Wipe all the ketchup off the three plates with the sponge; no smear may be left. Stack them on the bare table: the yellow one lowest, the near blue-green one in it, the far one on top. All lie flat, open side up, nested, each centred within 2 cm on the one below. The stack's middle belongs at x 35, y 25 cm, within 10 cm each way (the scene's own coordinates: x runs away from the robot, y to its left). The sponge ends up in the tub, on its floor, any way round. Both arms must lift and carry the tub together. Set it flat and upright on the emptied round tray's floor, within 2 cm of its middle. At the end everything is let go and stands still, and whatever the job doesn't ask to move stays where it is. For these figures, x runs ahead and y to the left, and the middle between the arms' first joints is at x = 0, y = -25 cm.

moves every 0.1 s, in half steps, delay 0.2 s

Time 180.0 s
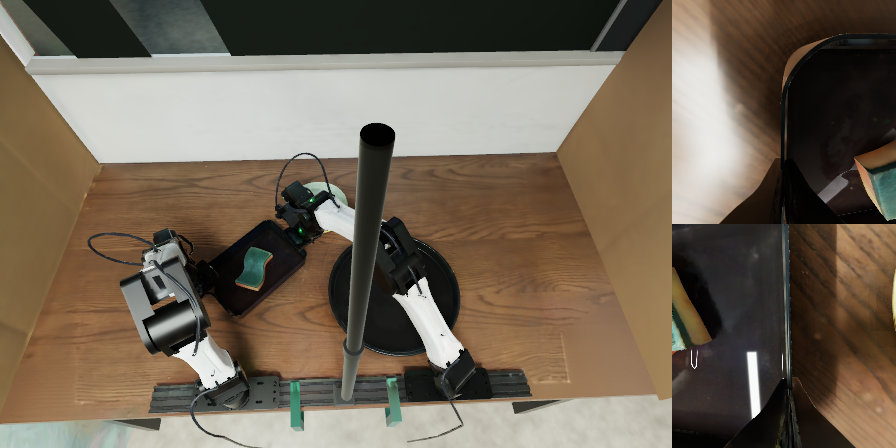C557 R471740388467594509569518570003 L417740351517598510569481570003

R524392503506500506500 L520388508510502508500
R572404495509506503500 L560406508512506507500
R608424495511508505500 L592434515515510504500
R636456481507510503500 L617462506511510502500
R643478469501510502500 L627482492506510501500
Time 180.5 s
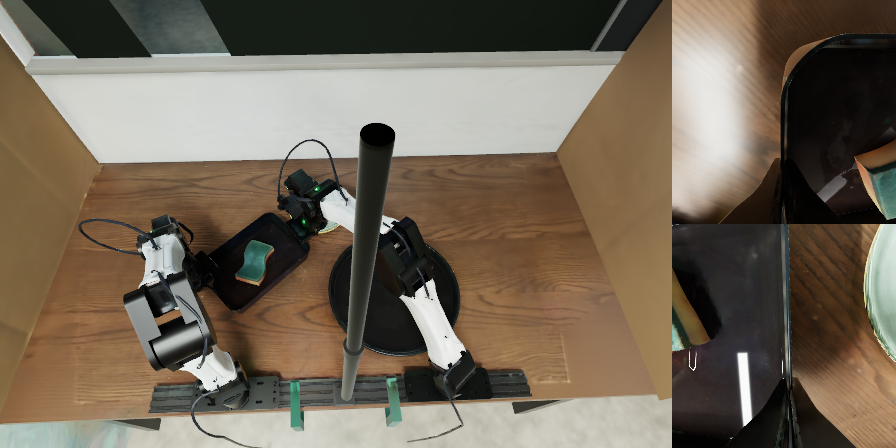C557 R478726387465593511570518569003 L424725351514599509571483569003

R640492461498508501500 L628494479502508499500
R637496461498506501500 L627498477502506499500
R636496462499506503500 L624498480503506501500
R634494463501506502500 L622496481503506501500
R633494461499506503500 L620496482503508501500
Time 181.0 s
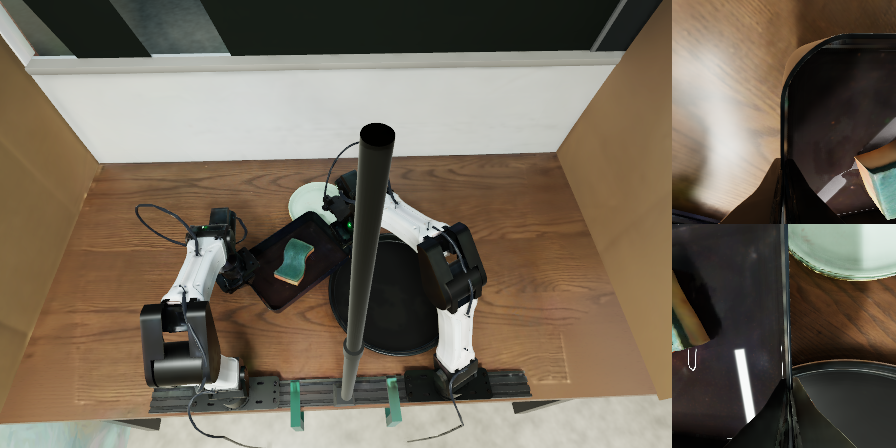C557 R508724382467594514576517563003 L451723350515599508576483563003

R630496461501506504500 L618496481504508502500
R630496461501508504500 L619496483504508502500
R632496460501508504500 L619496487504510502500
R633494461501510504500 L620496492504510502500
R630496461502510506500 L618496493504510502500
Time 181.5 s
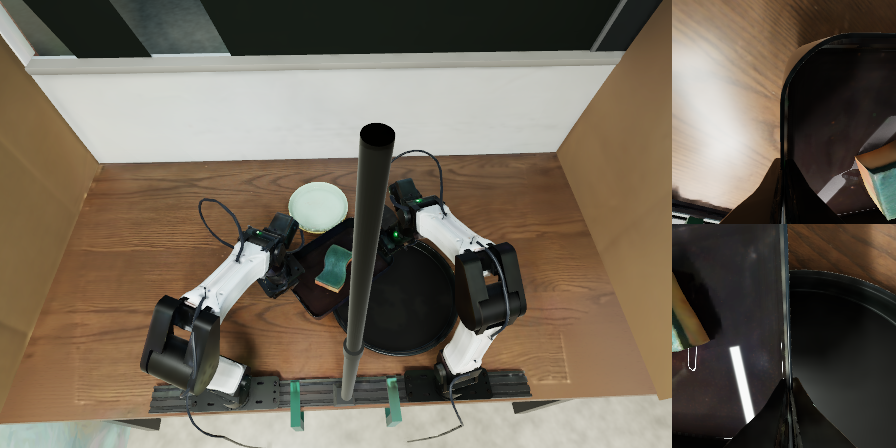C557 R536724375469594515579517558003 L477722346516598506579483559003

R620502463502508506500 L609502494505510504500
R610508462502508506500 L600508495505510504500
R589520467502506506500 L580518494505508504500
R571528469502504506500 L566526494505508504500
R558538471502504506500 L552536494503506505500
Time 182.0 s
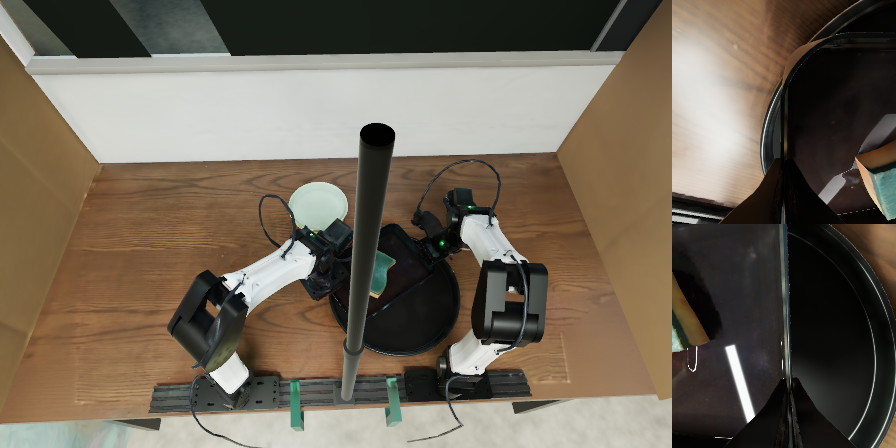C557 R562725370470594517583517553003 L501724345517598505583483554003

R551548475502504506500 L545544499504506507500
R536554478500502507500 L531550499504504507500
R523558480500502507500 L518550498503504505500
R508554480498500508500 L502546496502502506500
R498554479497500507500 L494548492
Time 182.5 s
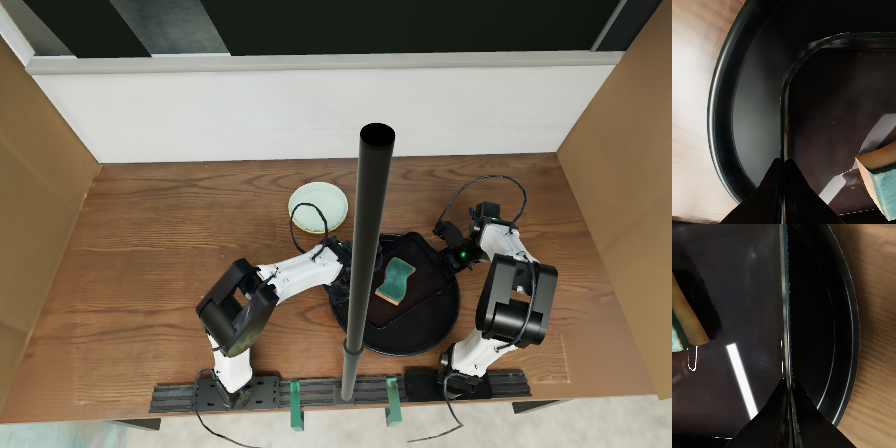C557 R573733368471594519585515550004 L512732345517598506584483551003

R495552479496500508500 L489544491
R494548477496500508500 L489540491
R494534477497500507500 L488528489
R493522476497500507500 L488518489
R494516477497500507500 L489512491
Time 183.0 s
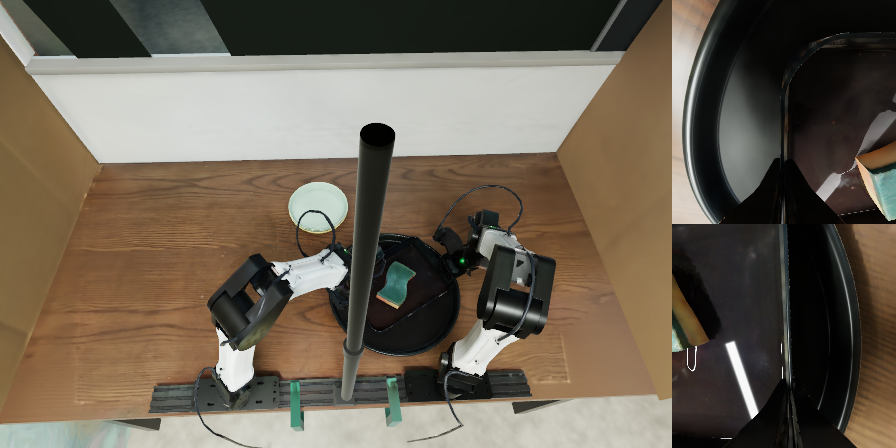C557 R574740368471594520585516550004 L512739345516599506584483551003

R495514479497500507500 L490510492
R495514479497500507500 L489510491
R495514479497500507500 L489510491
R493510483497500507500 L489506495
R493504490 L491502501
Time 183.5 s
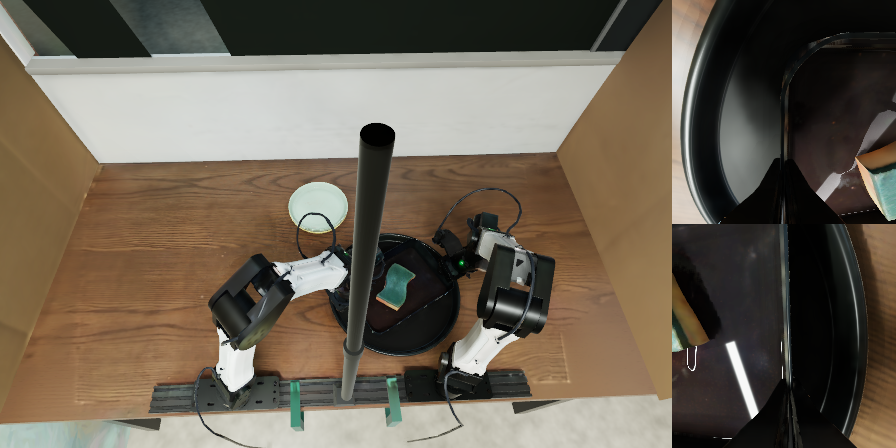C557 R574741367470594519585517550004 L512740344516599505585484551003

R494502492 L491500501
R496502493 L493500500
R496502493 L494500499
R496502493 L494498499
R497502495 L497498499
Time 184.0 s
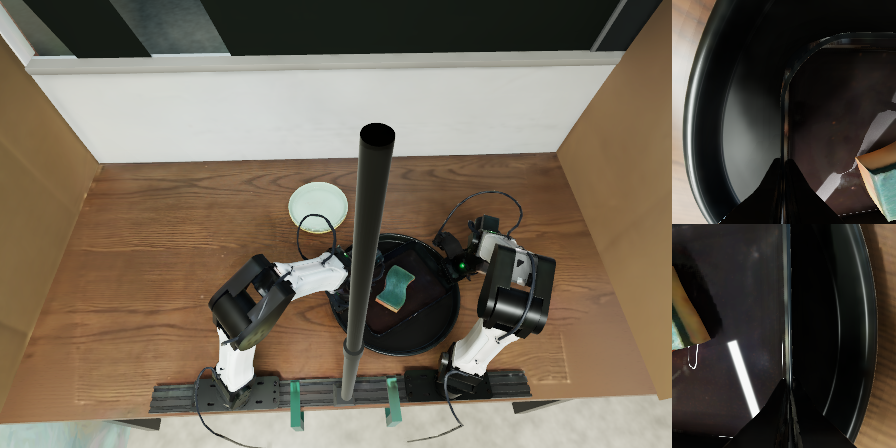C557 R574742366469593519584517551004 L512741344516599506585484550003

R497502495
R498500497498502501531 L498498501503500501531
R498500497498502501531 L498496501503500501531
R501494504500506500517 L503492501501500497517
R501490509500508500500 L508490497
R503480508500508500500 L509480496497502495500
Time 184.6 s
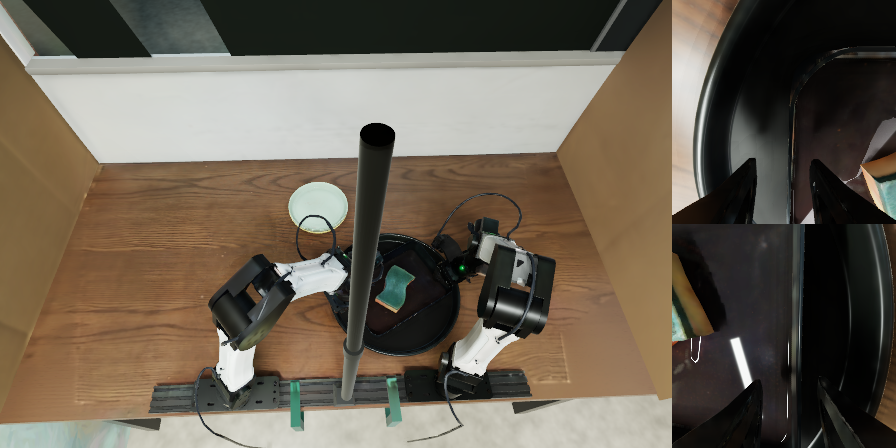C557 R573742365468593518583518554034 L510741345513599508585485550033

R504468509500508500500 L507470496
R507442517503508501500 L509446496498502494500
R512418528506508498500 L517422503502502489500
R518400541512508497500 L523402509504502488500
R518396541514508496500 L524398510504502488500
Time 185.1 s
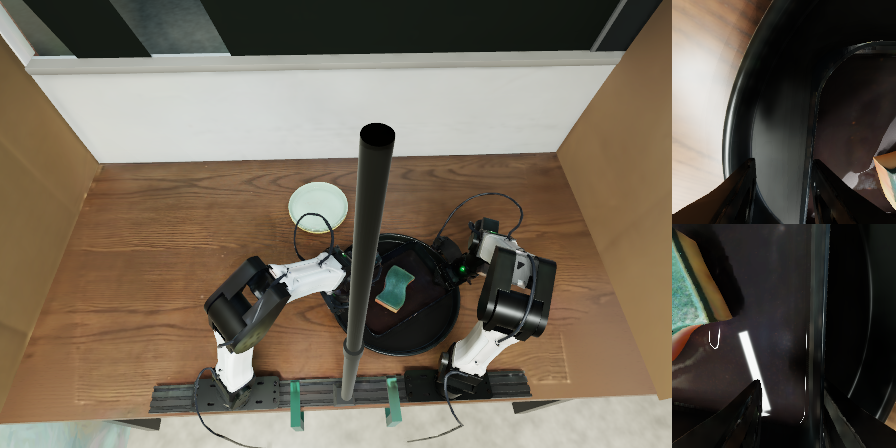C557 R572738361467593512582522552034 L507736342509599505586489550034

R522410540512508497500 L505408525508498487500
R527426537511508498500 L483416536512496489500
R529442536511508498500 L455446576521488495500
R526452531509508499500 L443472613529482500500
R518464527509506499500 L432492632532478505500
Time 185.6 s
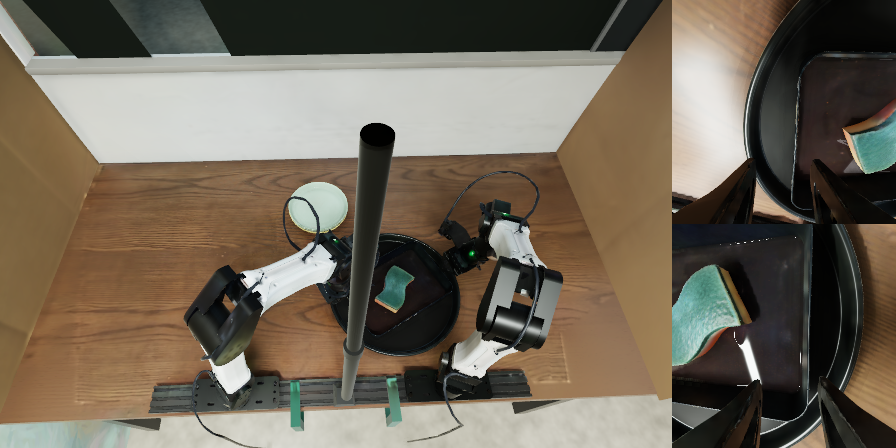C557 R575724365468593515582520553034 L503721346510599510584486553034

R516474523507508500500 L428500637533478507500
R512478521504508499500 L423510633531478510500
R512478521504508499500 L419520631526478514500
R512480521506508498500 L417526628524478515500
R512482521506508498500 L418524632527478515500
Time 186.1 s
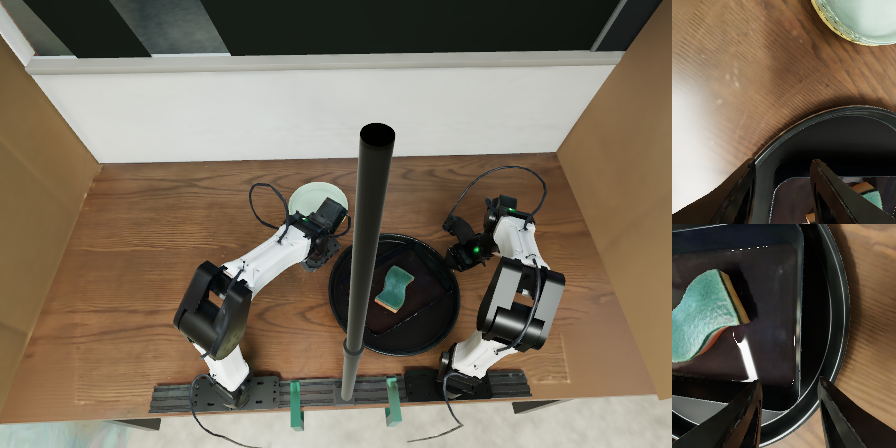C557 R576722365468593516582520554034 L487720373503594535574474563034

R508486516503508501500 L422516632528480513500
R507490510501508502500 L426512630528480513500
R503496505500506500500 L441506609524484510500
L457504587517488508500
L479500555511496505500
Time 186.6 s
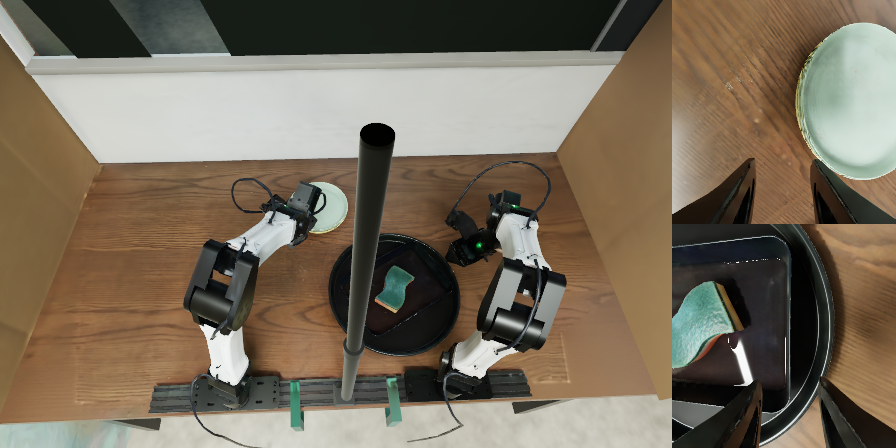C557 R577719368469593519583517552034 L470725396487585551565468569034

L494498538506500501500
L502498528
L506498527
L505500525
L507500524
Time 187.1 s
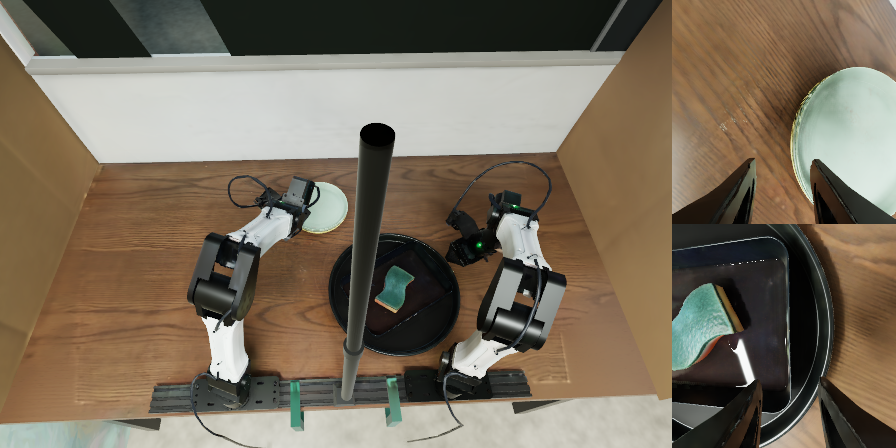C557 R577719368469593519584518551034 L467725400483583553565468569034

L505502518
L505500511
L506500506
L507500503
L506502501
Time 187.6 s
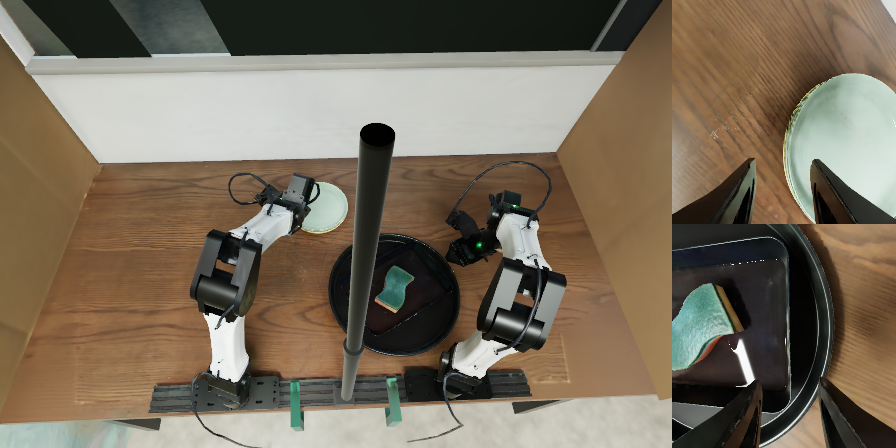C557 R577719368469593519584518551034 L467725403483582554564467569034

L503502501
hold
hold
hold
hold
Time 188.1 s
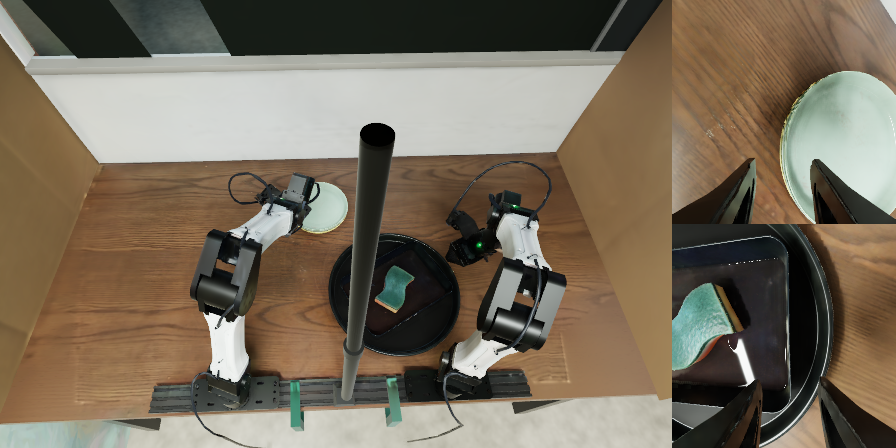C557 R577719368469593519584518551034 L467725403485583554564467569034

L505518504
L509536511
L512558511
L517568510
L514566507
L513560505
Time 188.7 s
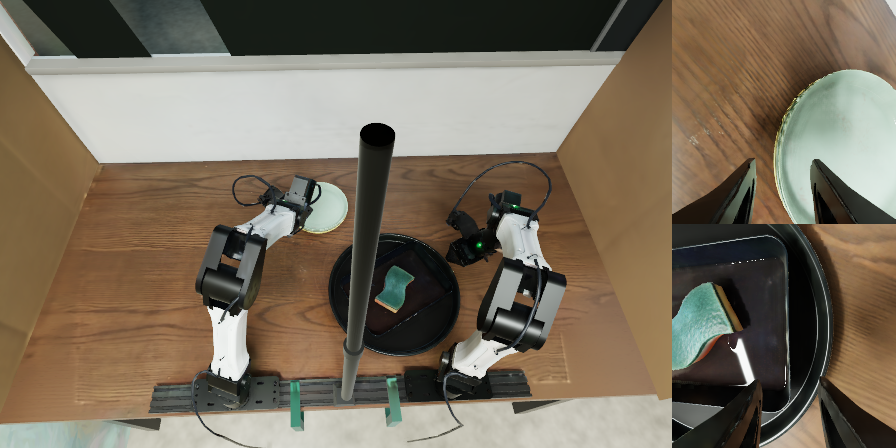C557 R577719368469593519584518551034 L469732407485582556564465568034

L511552505
L511546505
L508528502
L508512497
L507498500
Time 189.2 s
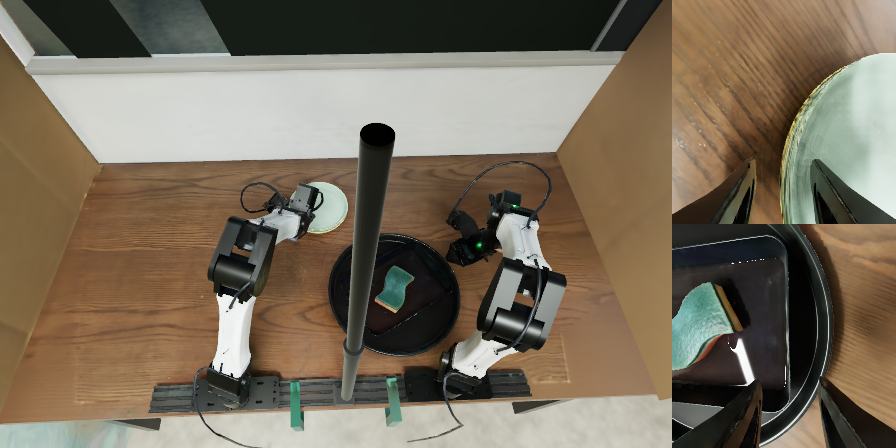C557 R577719368469593519584518551034 L469743409485583554565467569034

L507496500
L506496498
L508496497
L506496498
L506496498
L503498498
L500498500
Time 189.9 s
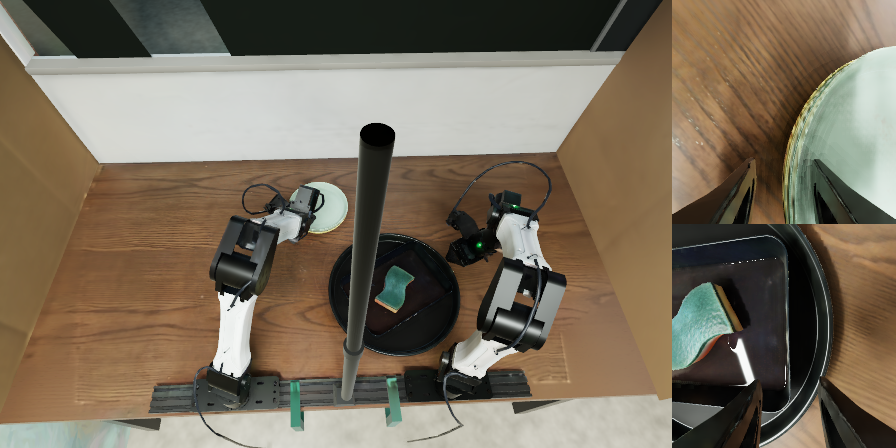C557 R577719368469593519584518551034 L470744409485583554564467569034

hold
hold
hold
hold
L500498500502500499466
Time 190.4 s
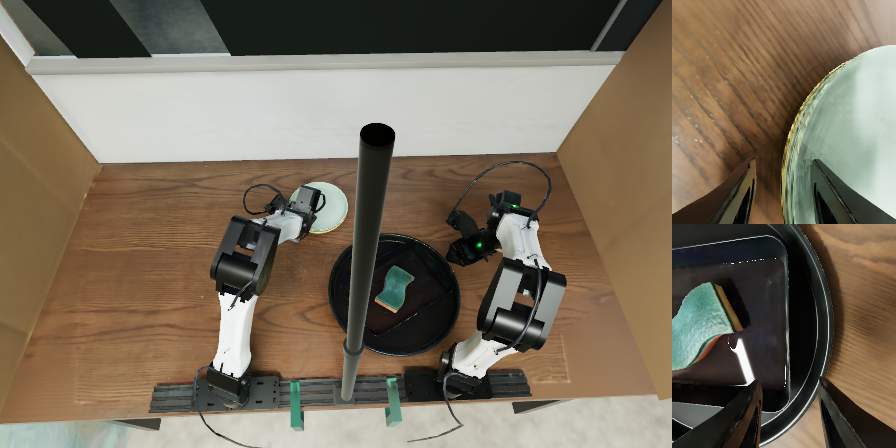C557 R577719368469593519584518551034 L470743409484583554564467569034

L500498500502500499466
L501500497500500500490
L499502496498500501492
L499502496498500501492
L498502497498500501492
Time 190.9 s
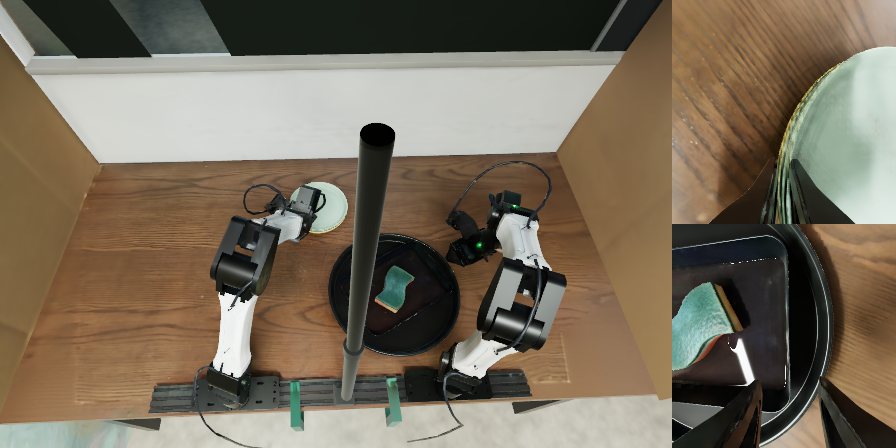C557 R577719368469593519584518551034 L470743409484582555564466569008

L498500497
L499502496
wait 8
L495484496
L494466494
L468446485
L446428481
L414434469508500497493
L384438467511498495493
L371454462511498495493
L376468458511502495493
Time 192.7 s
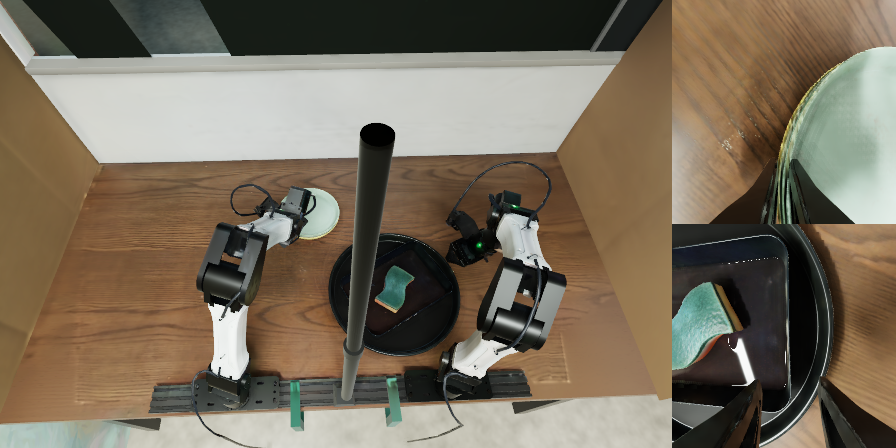C557 R577719368469593519584518551034 L458737400481584551563471572008

L382474457508506494493
L383476455508508494493
L386474459511508495493
L387474460511508495493
L388476459511510495493
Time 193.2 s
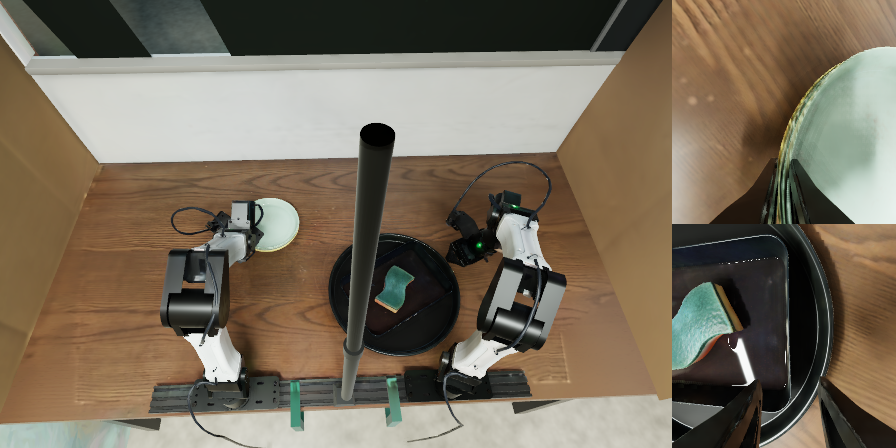C557 R577719368469593519584518551034 L429736386479584550559471575008

L388476462512512497493
L388476462513514498493
L388476462513514498493
L388476462513516498493
L388476462516516499493
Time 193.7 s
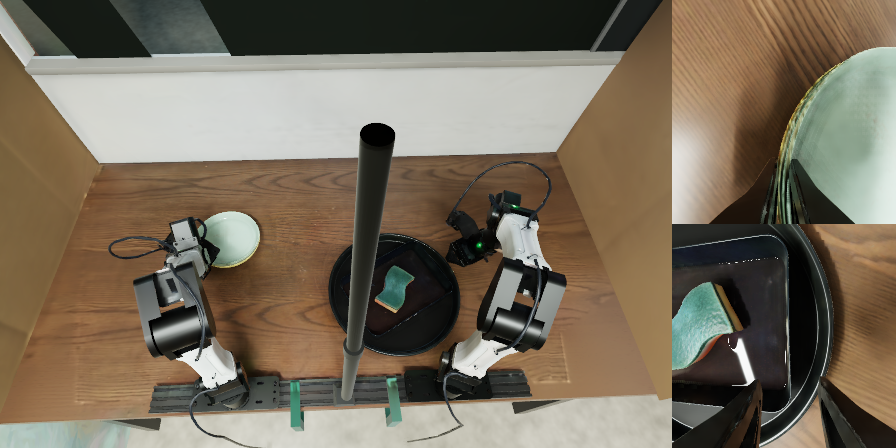C557 R577719368469593519584518551034 L402736372478585548555471578008

L387476465514516500493
L385476469514516500493
L386480478514516500493
L388482484518516502493
L421500500517516503493
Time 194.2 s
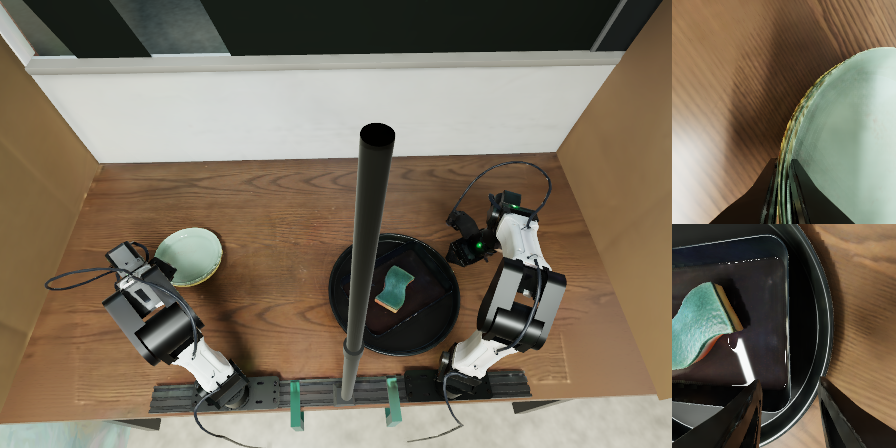C557 R577719368469593519584518551034 L378737358479585547553470579008

L452518511516516502493
L477520523516516502493
L483516526517512500493
L486506519514508500493
L492502513511506498493
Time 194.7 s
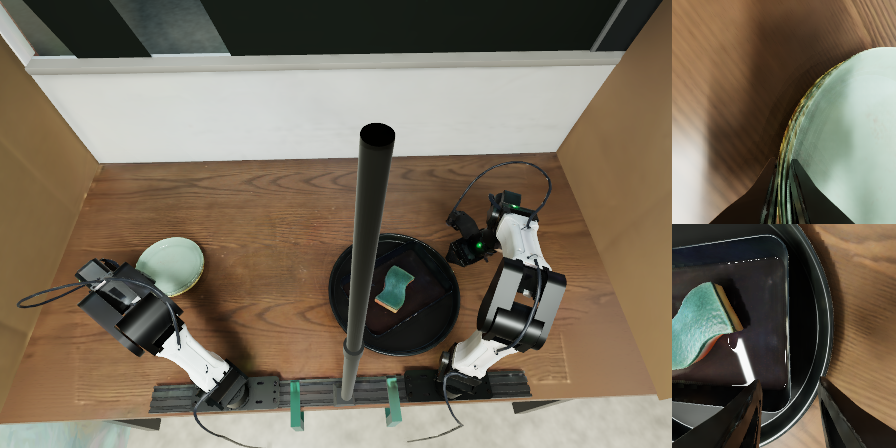C557 R577719368469593519584518551034 L368742356480584551558468575008

L494500509509504499493
L494500509509504499493
L493500507509504499493
L493500507508504497493
L494498506506504498493
L496496508
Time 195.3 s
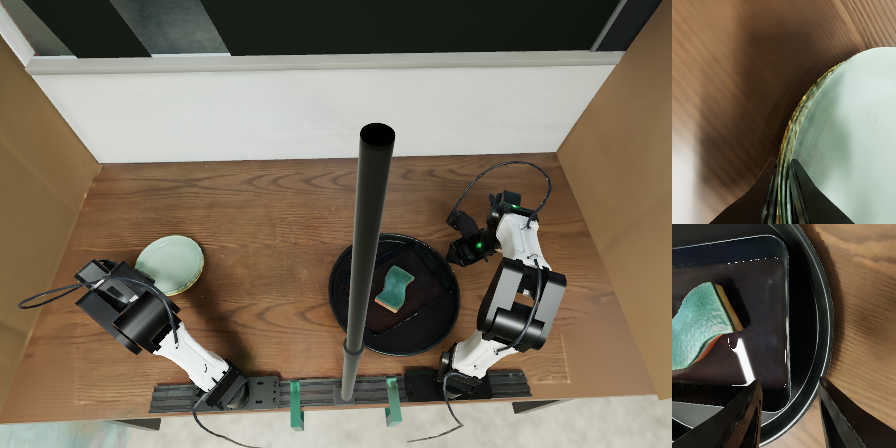C557 R577719368469593519584518551034 L368743357481582553558466574008

L496496508
L497494507
L496494505
L496494505
L496494505
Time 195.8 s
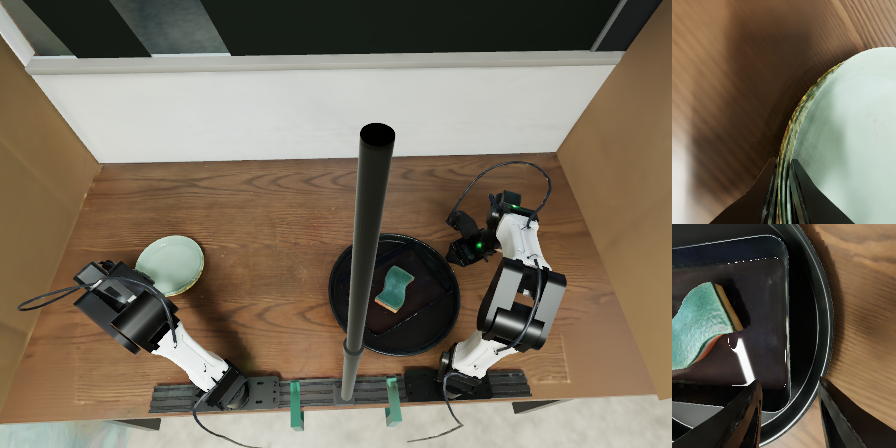C557 R577719368469593519584518551034 L368743357482582555559465573008

L495494503
L497496502
L497496502
L497496502
L497496502
L498496501
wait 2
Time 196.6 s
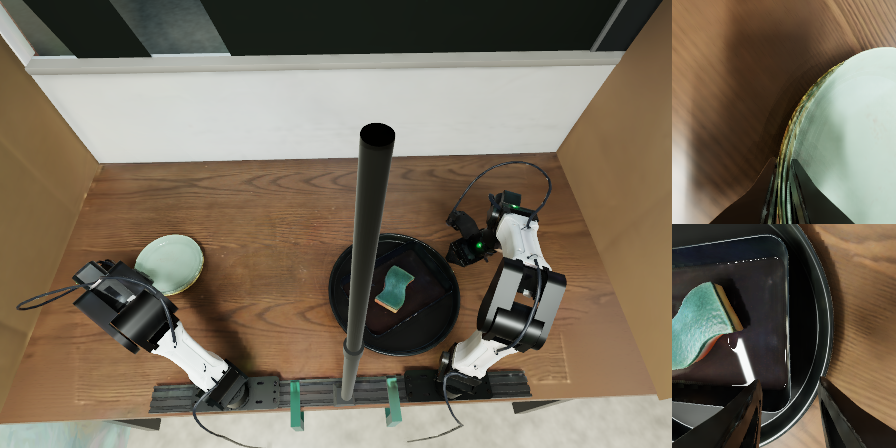C557 R577719368469593519584518551034 L367743358482582555559464572008

L500498500500498500525
L500498500500498500525
L500500500500498500516
hold
L501502497
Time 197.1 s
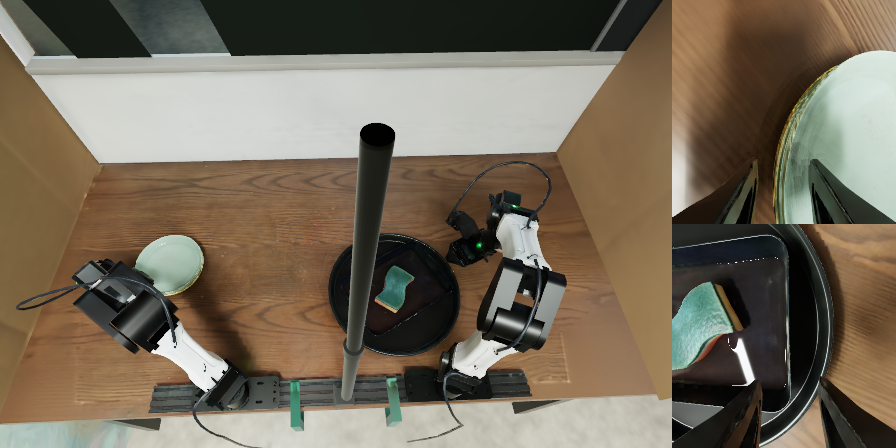C557 R577719368469593519584518551034 L367742358482581556559463572032

L501502494
L499500496
L501498494
L498486494
L496476491
L491450487
L483424485
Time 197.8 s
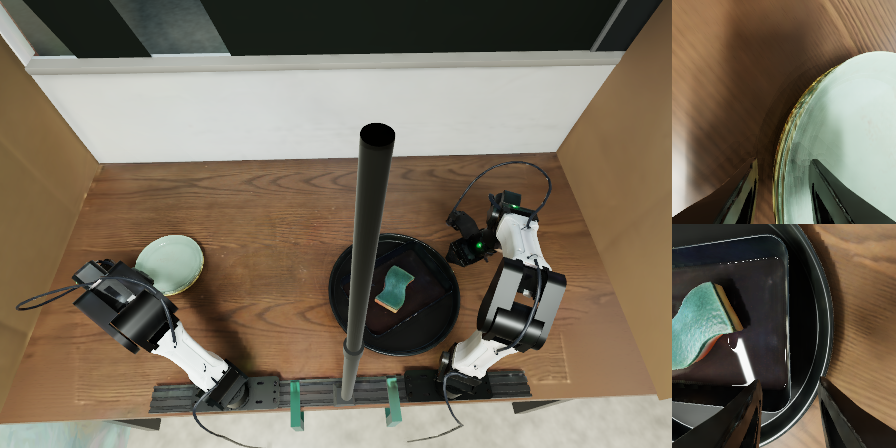C557 R577719368469593519584518551034 L368743358483582555558463573032

L477402487503502508500
L477394487503504508500
L482408488504504507500
L483422490504504507500
L493452493503504505500
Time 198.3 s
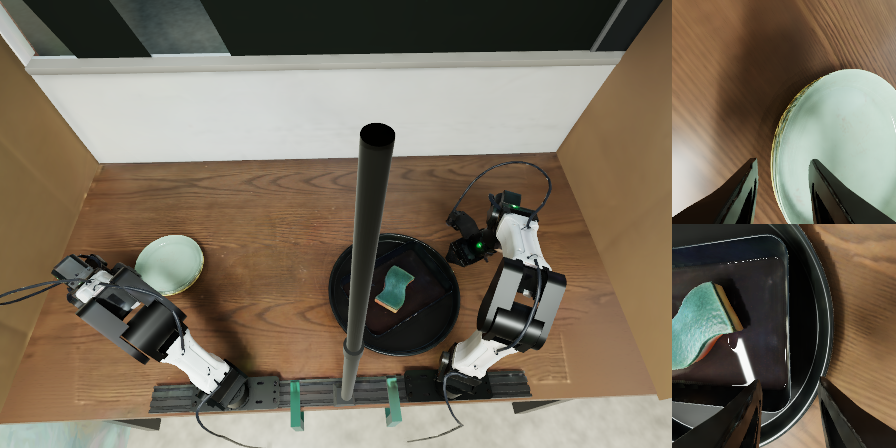C557 R577719368469593519584518551034 L365727355483582554557463574032

L498472497501504504500
L501484497
L501486497
L499486498
L501488497
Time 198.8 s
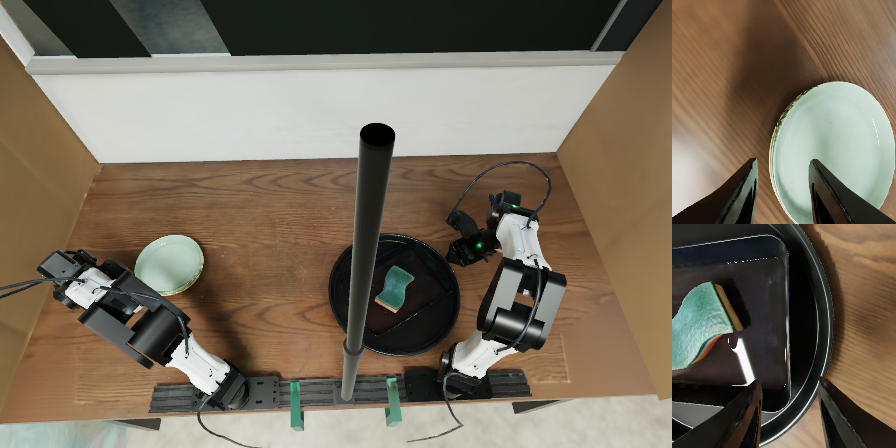C557 R577719368469593519584518551034 L363722354482582555557463573032

L501488497
L499490498
L499494498
hold
hold
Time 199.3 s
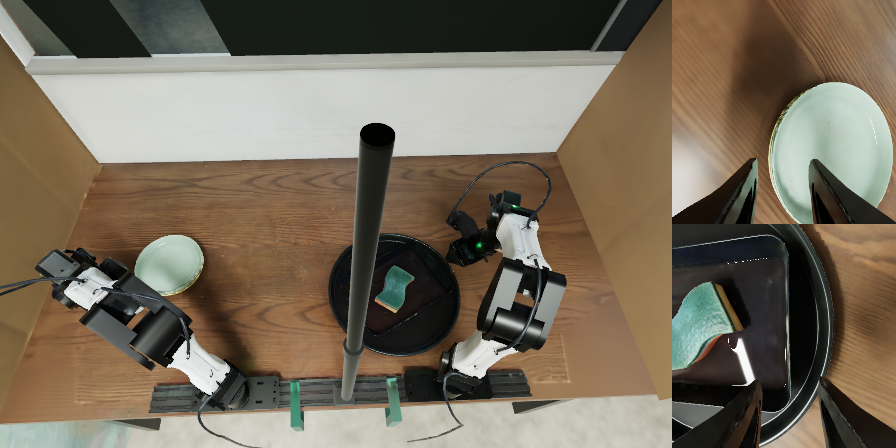C557 R577719368469593519584518551034 L363721354482581555559464572032

hold
hold
hold
hold
hold
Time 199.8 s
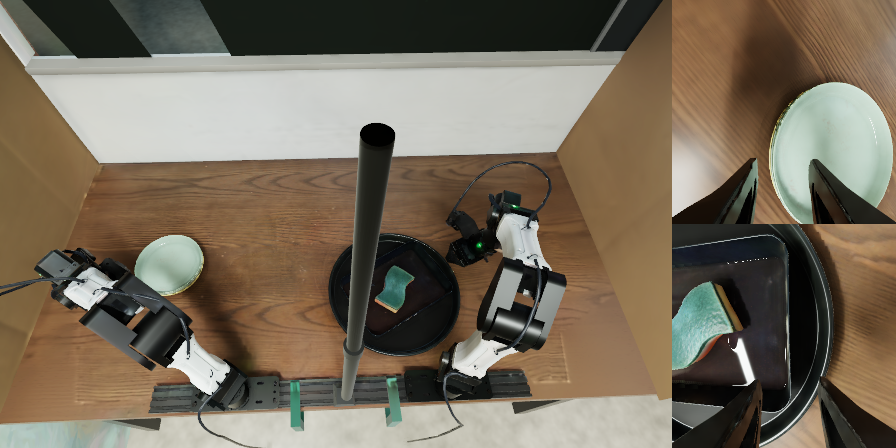C557 R577719368469593519584518551034 L363721354482582555559464572032

hold
hold
hold
hold
hold
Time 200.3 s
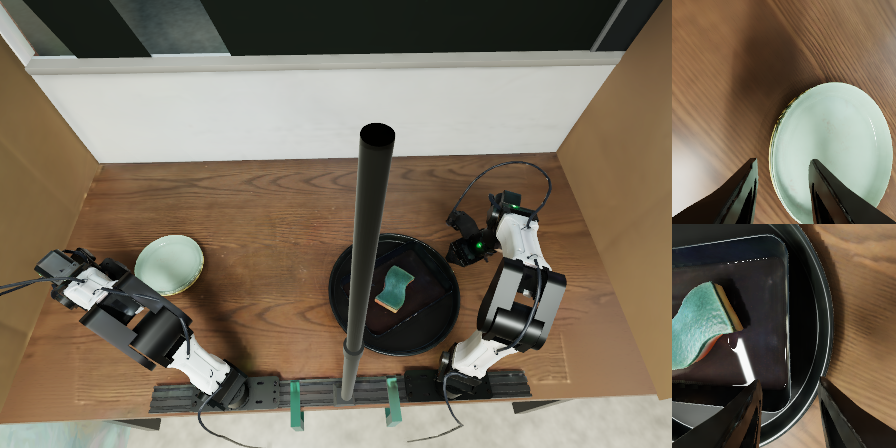C557 R577719368469593519584518551034 L363721354482582555559464572032

hold
hold
hold
hold
hold
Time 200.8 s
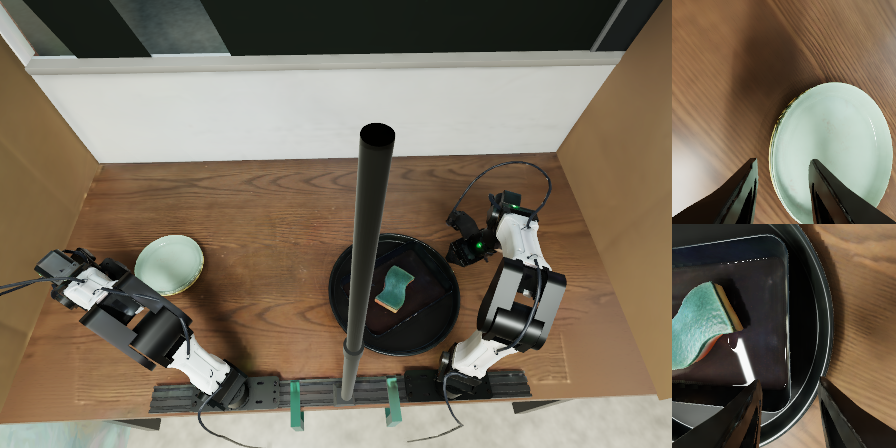C557 R577719368469593519584518551034 L363721354482582555559464572032

done
